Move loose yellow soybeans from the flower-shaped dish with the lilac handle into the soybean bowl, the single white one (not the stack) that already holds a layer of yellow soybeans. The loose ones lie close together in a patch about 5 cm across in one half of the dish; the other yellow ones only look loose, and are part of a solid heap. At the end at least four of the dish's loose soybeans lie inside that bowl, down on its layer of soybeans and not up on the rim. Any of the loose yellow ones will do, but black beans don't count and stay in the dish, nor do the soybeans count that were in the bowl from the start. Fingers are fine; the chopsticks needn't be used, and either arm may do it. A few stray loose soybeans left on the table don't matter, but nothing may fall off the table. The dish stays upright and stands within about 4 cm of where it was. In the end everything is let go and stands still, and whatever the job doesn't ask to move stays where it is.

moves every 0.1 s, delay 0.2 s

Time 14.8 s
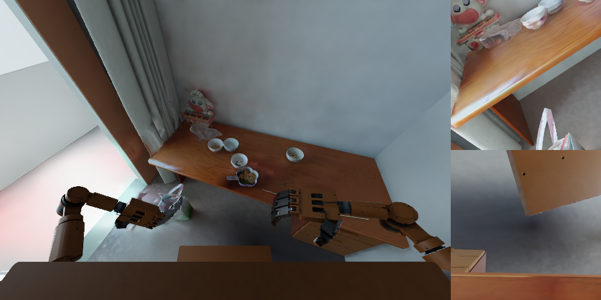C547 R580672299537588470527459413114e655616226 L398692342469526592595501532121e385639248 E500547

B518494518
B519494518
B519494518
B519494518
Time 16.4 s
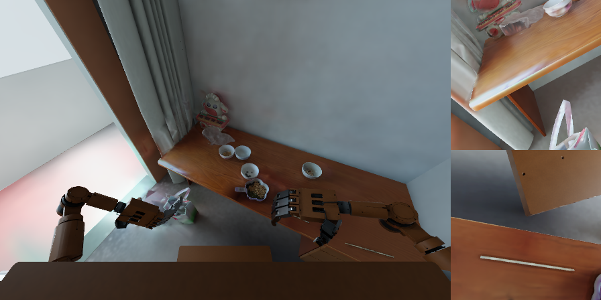C547 R583673300537588470527459413114e658617228 L400693342469526591595501532121e388640249 E500547

B519495518
B519494518
B519494518
B519494518
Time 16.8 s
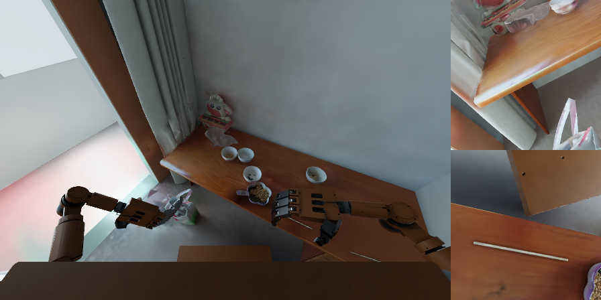C547 R585674299537588470528459413114e661618227 L402694339468526591594501533121e391641245 E500547

B519495518
B518495518
B518495518
B518494517
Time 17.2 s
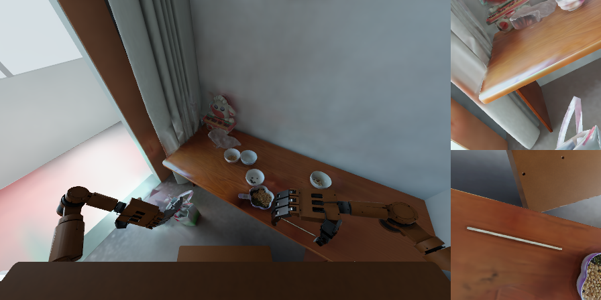C547 R580674296537588470527459413114e656617224 L398694337468526591595501533121e385641244 E500547

B519494517
B519494517
B519494518
B519495518
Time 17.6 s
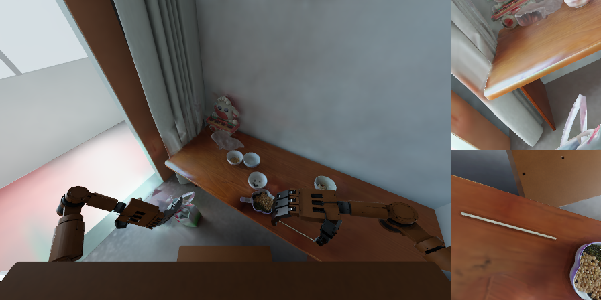C547 R584673299537588470529459414114e661616228 L400693337467526591594501534121e390640244 E500547

B519495518
B519495518
B519494518
B519494518
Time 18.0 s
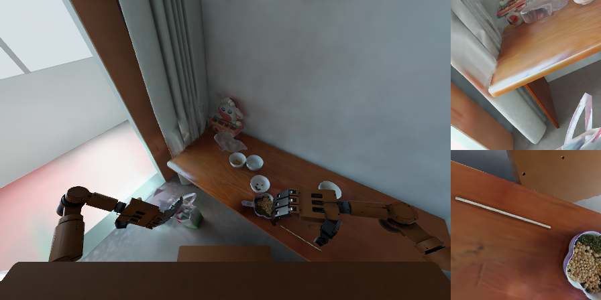C547 R582669297537588470527459413114e658613225 L400689339469526591595501532121e387636246 E500547

B518494518
B518494518
B518494518
B519494517
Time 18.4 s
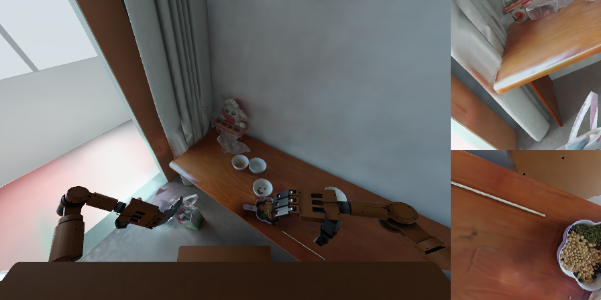C547 R584672297537588470527459413114e660615225 L402691339469526591595501532121e389639246 E500547

B519494517
B519495518
B519495518
B519495518
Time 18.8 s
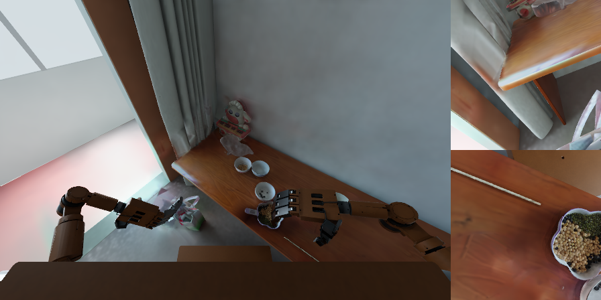C547 R582672297537588470528459413114e659615226 L399691337468526591594501533121e388639243 E500547

B519494518
B519494518
B519494518
B519494518
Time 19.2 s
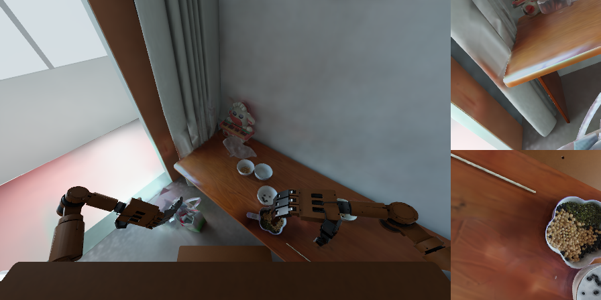C547 R584675296537588470527459413114e660619224 L402695338468526591595501532121e389642245 E500547

B519494518
B519494517
B514496513
B509497509
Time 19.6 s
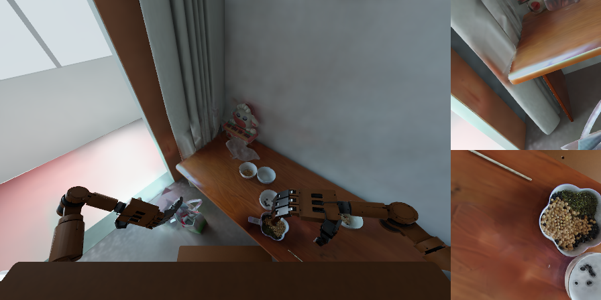C547 R583669302537588470527459413114e659612229 L401689343468526591595501533121e388636250 E500547

B505499505
hold
hold
hold
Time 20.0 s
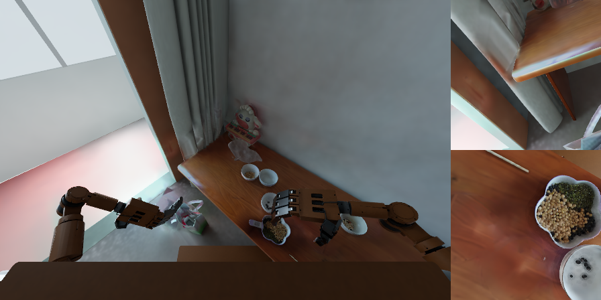C547 R584672298537588470527459413114e659615225 L402691340469526592595501532121e389639247 E500547

hold
R500506498500499500495
R501511495500499500495
R501513494
R501514494500500501500
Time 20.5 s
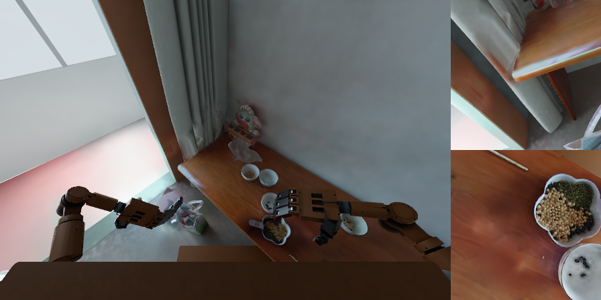C548 R585675297537588471528459413110e660617224 L402693338468526591594501533121e390641244 E500547

R501513495
R500509496
R500509496500499501500
R501511496
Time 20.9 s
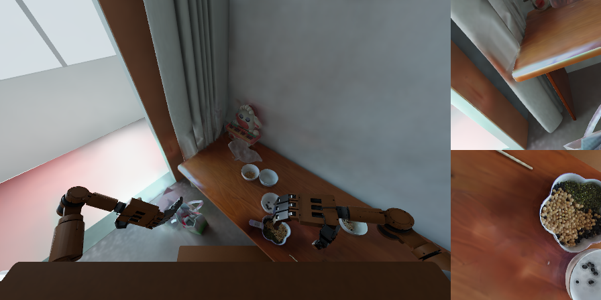C548 R586680295537588471528460413109e659618222 L402693338468526591594501533121e390641244 E500547

R500512495
R500511495
R501510496
R501509497
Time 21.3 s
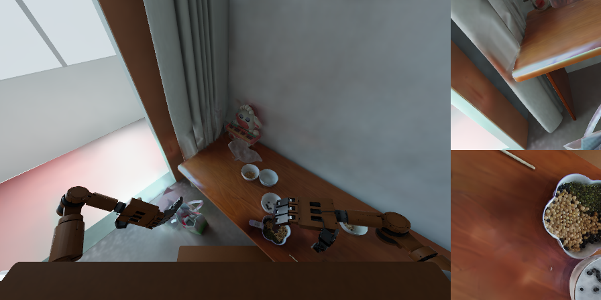C548 R586685293536589472529460413109e658619221 L402693338468526591594501533121e390641244 E500547

R500507497500499501500
R500506497500499501492
R500506497500500500492
R500506498
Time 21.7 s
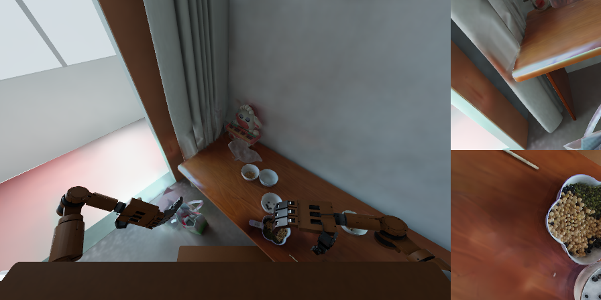C548 R587688292536589472530460413105e657620220 L402693338468526591594501533121e390641244 E500547

R500506498
R500505498500499501500
R500504498
R500504498
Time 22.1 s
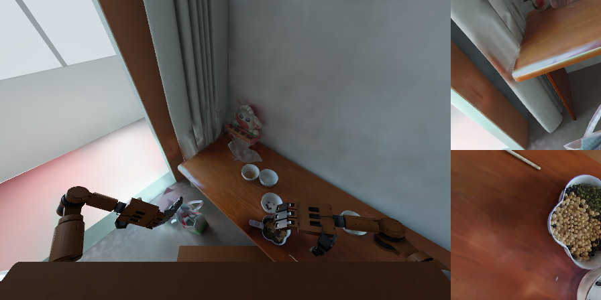C548 R587691290536589472531461413101e656621220 L402693338468526591594501533121e390641244 E500547

R500504499
R500503499
R501502499
R500503498
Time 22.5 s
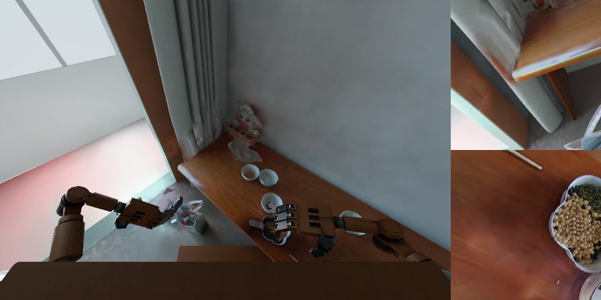C548 R587693290536589472531461414101e655621220 L402693338468526591594501533121e390641244 E500547

R500503498
R500502499
R500502499
R500503499
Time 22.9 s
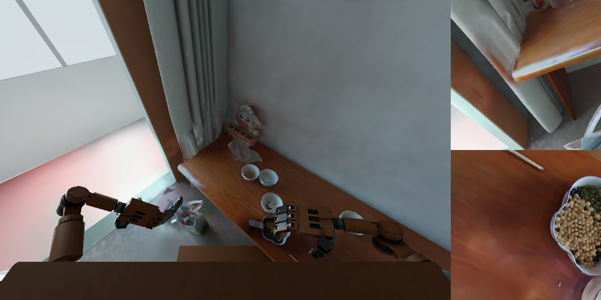C548 R587694289536589472531461414101e655621219 L402693338468526591594501533121e390641244 E500547

R500503499
R500503499
R500502499
R500502499
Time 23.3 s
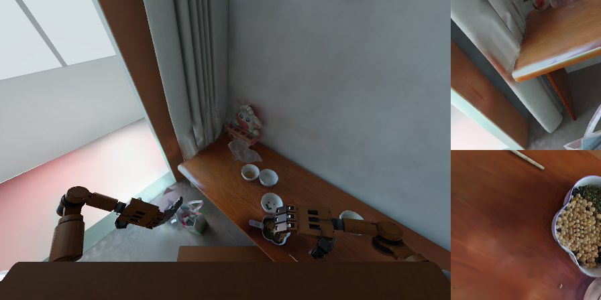C548 R587695289536589472531461414101e655622219 L402693338468526591594501533121e390641244 E500547

R500502499
hold
hold
hold
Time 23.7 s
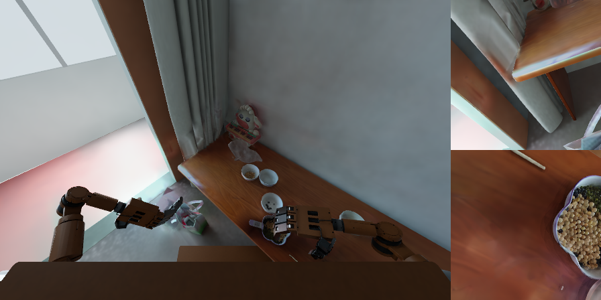C548 R587696289536589472531461414101e654622219 L402693338468526591594501533121e390641244 E500547

hold
R501501500
R502502500
R501502500
R501502500
R501502500
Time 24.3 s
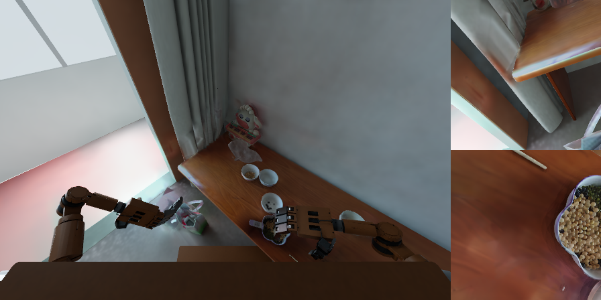C548 R587696289536589472531460414101e654622219 L402693338468526591594501533121e390641244 E500547

R502502501500499501500
R502503500
R501502501
R501502500
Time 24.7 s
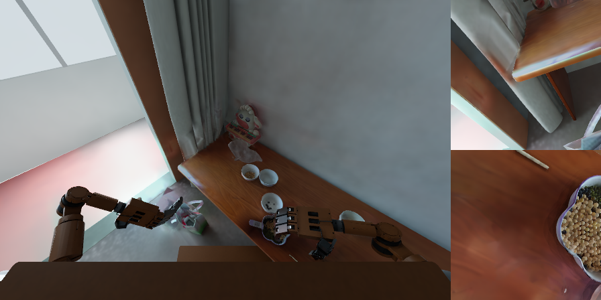C548 R588698289535589472532461414101e654622219 L402693338468526591594501533121e390641244 E500547

R501502500
R501502500
R502502500
R502503501
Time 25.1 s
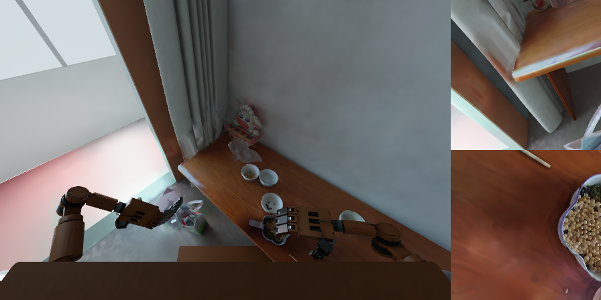C548 R588698289535589472532461414101e654623220 L402693338468526591594501533121e390641244 E500547

R501503501500499500500
hold
R501502500
R501502500
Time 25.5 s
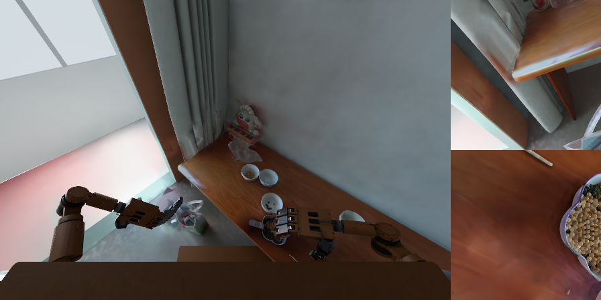C548 R589699289535589472533461414101e653623220 L402693338468526591594501533121e390641244 E500547

R500502500
R500502500
R500503500
R500503500
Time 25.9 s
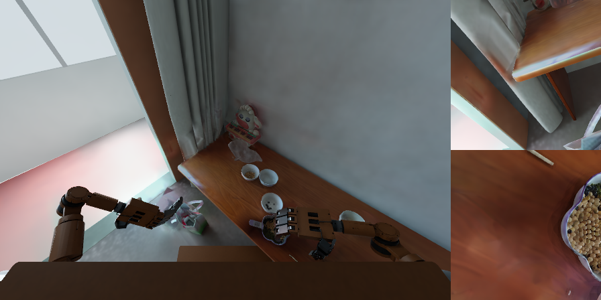C548 R589700289535589472533461414101e653623220 L402693338468526591594501533121e390641244 E500547

R500502500
R500502500
R501503500
R500503500
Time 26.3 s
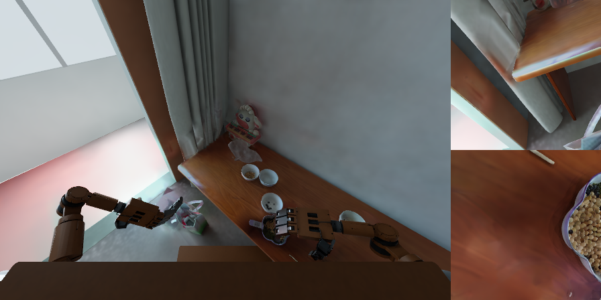C548 R589701289535589472533461414101e653624220 L402693338468526591594501533121e390641244 E500547

R500502500
R500502500
R500502500
R500502500
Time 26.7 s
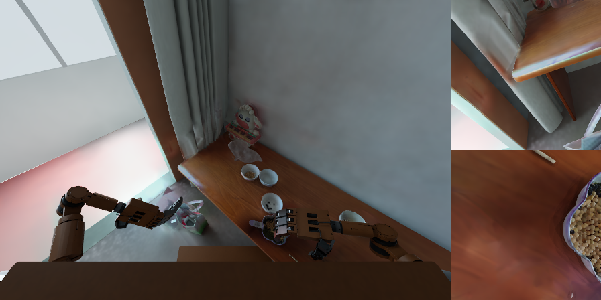C548 R589702289535589472533461414101e652624221 L402693338468526591594501533121e390641244 E500547

R500503501
R500500500
R500500500
hold
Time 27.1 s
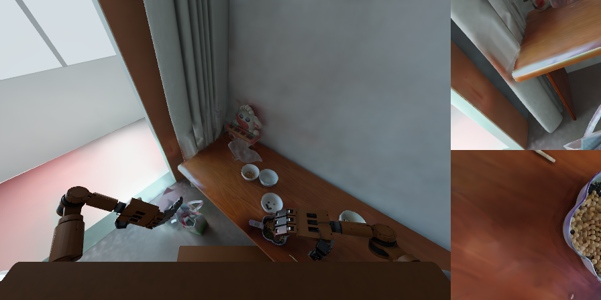C548 R589703289535590473533461414101e652624221 L402693338468526591594501533121e390641244 E500547

hold
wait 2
R499499501499500499506
R499498501498501498506
R499499501499501499487
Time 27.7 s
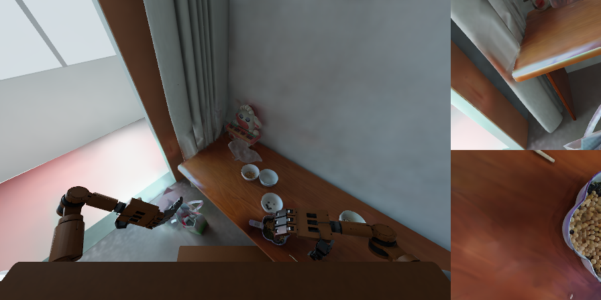C548 R588703289535589472533460414103e652624221 L402693338468526591594501533121e390641244 E500547

R500500501499500500486
R500501500499500500517
R500501500500500500514
R500501500500500500490
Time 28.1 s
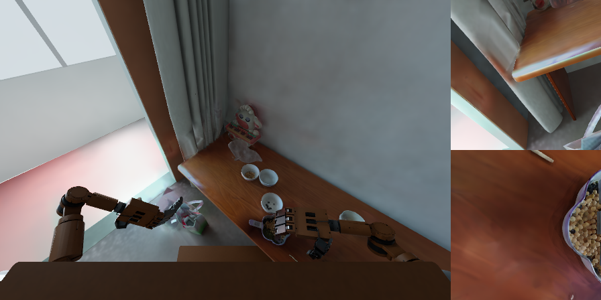C548 R588702289536589470532459415103e652625222 L402693338468526591594501533121e390641244 E500547

R500501500500500500485
R500501500500500500516
R500501500500500500513
R500501500500500500491
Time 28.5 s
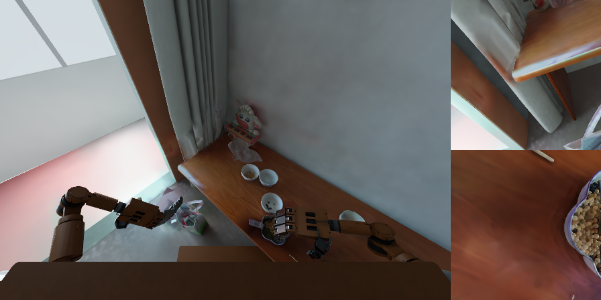C548 R588703289536589470532459415098e652625222 L402693338468526591594501533121e390641244 E500547

R500501500500500500485
R500501500500500500517
R500501500500500500513
R500501500500500500491
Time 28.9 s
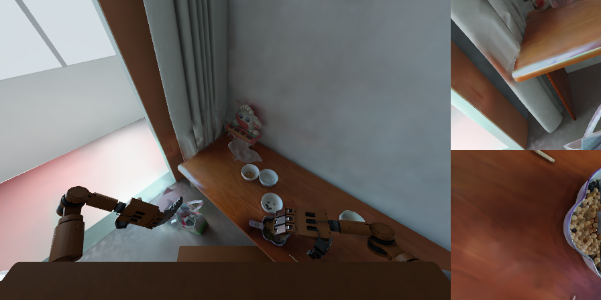C548 R588703289536588470532458415097e652625222 L402693338468526591594501533121e390641244 E500547

R500501500500500500486
R500502500500500500517
R500501500500500500513
R500501500500500500491
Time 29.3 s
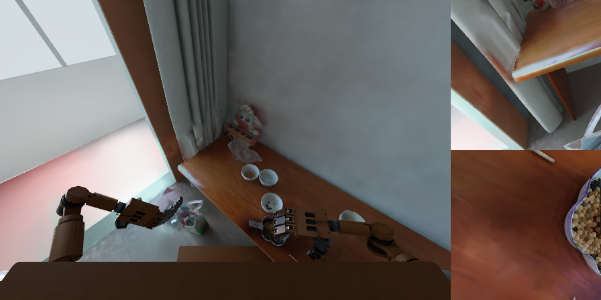C548 R588703289536589470532458415098e651625222 L402693338468526591594501533121e390641244 E500547

R500501500500500500485
R501502500500500500517
R500501500500500500513
R500501500500500500490
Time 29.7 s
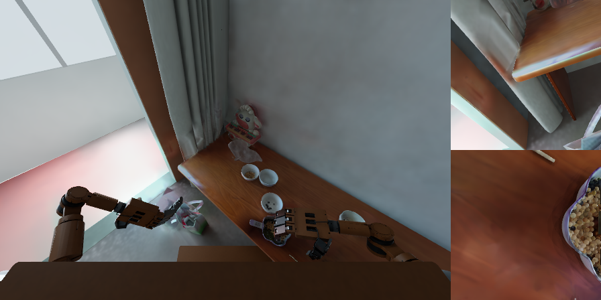C548 R588704289536589470532458415098e651625222 L402693338468526591594501533121e390641244 E500547

R500501500500500500485
R500501500500500500517
R500501500500500500514
R500501500500500500491
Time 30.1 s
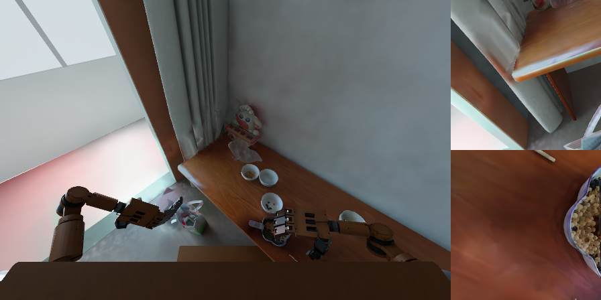C548 R588704289535589470532458415102e651625222 L402693338468526591594501533121e390641244 E500547

R500501500500500500485
R500502500500500500517
R500501500500500500513
R500501500500500500491
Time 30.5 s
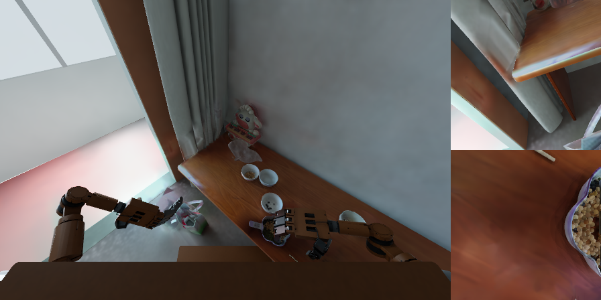C548 R588704289535589470532458415101e651625222 L402693338468526591594501533121e390641244 E500547

R500501500500500500486
R500502500500500500517
R500501500500500500513
R500501500500500500490
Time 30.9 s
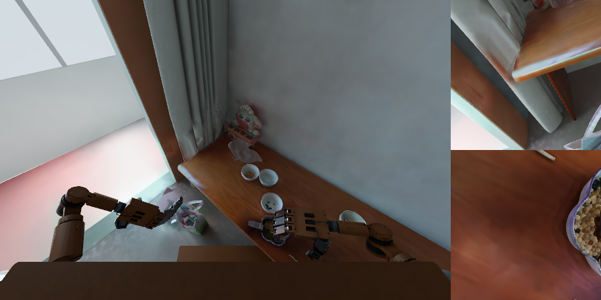C548 R588705289535589470532459415102e651626222 L402693338468526591594501533121e390641244 E500547

R500501500500500500486
R500501500500500500518
R500501500500500500514
R500501500500500500491
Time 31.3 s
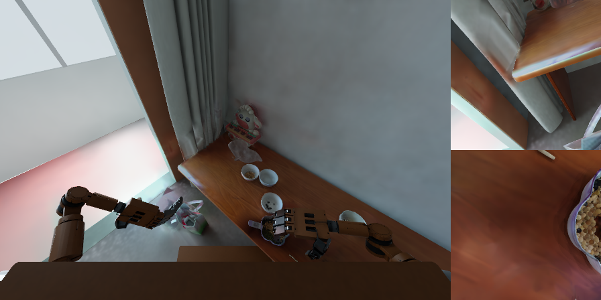C548 R588705289535589470532459415101e650626222 L402693338468526591594501533121e390641244 E500547

R500501500500500500485
R500502500500500500517
R500501500500500500514
R500501500500500500491
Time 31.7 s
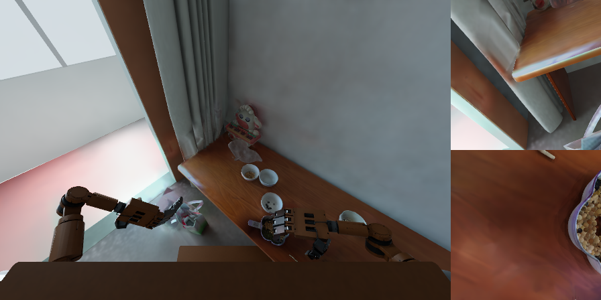C548 R588705289535589470532459415097e650626222 L402693338468526591594501533121e390641244 E500547

R500501500500500500486
R500500500500500499511
R500499500500500500507
hold
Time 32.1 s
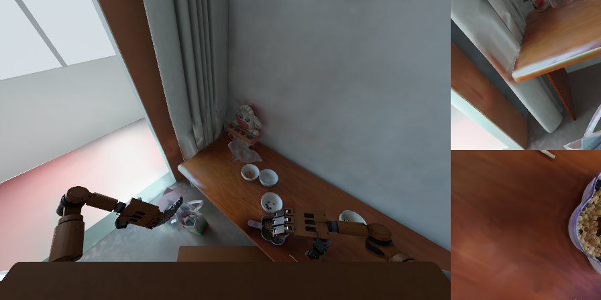C548 R588705289535589470532459415095e650626223 L402693338468526591594501533121e390641244 E500547

hold
hold
hold
hold
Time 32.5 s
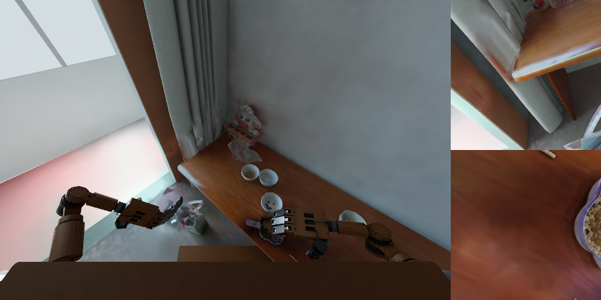C548 R588705290535589471532459415100e651625222 L402693338468526591594501533121e390641244 E500547

R500494500
R500489500
R500486501
R500485501
R496488501501500499490
R493492501501500498490
